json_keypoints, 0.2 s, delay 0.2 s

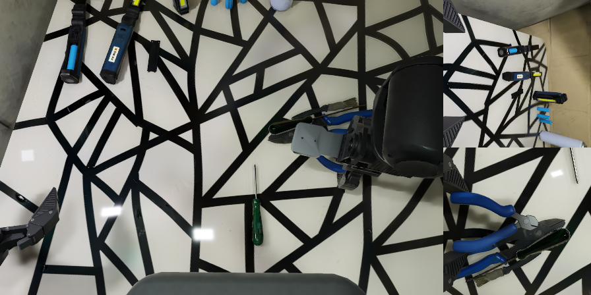R 334 -244 63, 18 -10 -98, 95 -24 20, 81. L 270 338 171, 80 -22 -56, -27 -96 -1, 108. Camera 145 2 846, 25 1 -97, 0 -100 -1
{"right": {"points": [311.6, -231.0, 180.3, 285.5, -231.6, 52.7, 381.9, -255.5, 73.4]}, "left": {"points": [174.4, 363.8, 238.9, 252.9, 276.3, 170.6, 287.1, 399.4, 171.7]}}

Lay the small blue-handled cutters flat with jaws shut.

{"right": {"points": [280.8, -215.5, 178.7, 267.9, -212.3, 55.7, 318.1, -244.4, 64.4]}}
